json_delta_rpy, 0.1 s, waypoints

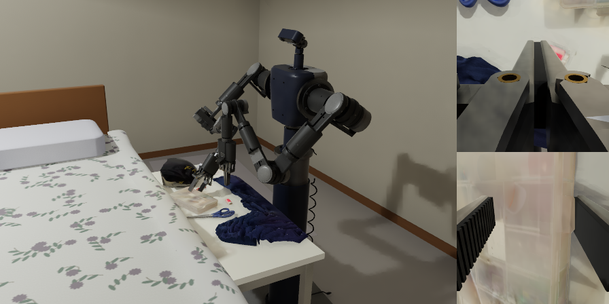R 483 -54 32, 61 8 -79, -72 -35 -60, 52. L 370 81 120, 0 0 -100, 39 -92 0, 0. Camera 948 1676 879, -32 -88 -34, -94 34 0

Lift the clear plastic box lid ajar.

{"right": {"position": {"x": 0.3, "y": 0.3, "z": 15.1}, "rotation": {"roll": 0.1, "pitch": -0.3, "yaw": 0.4}, "grip": 0.73}, "left": {"position": {"x": 2.1, "y": 0.5, "z": 1.3}, "rotation": {"roll": -0.1, "pitch": -0.5, "yaw": 0.1}}}
